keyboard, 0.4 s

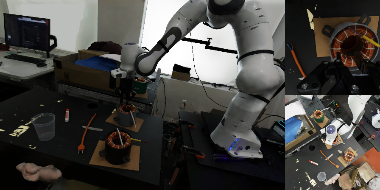R -42 431 739, 1 100 1, 94 -1 -34, 34. Camera 572, 7 44 90, 99 -16 0

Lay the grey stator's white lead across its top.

> d22 r9 s42 i1 q16
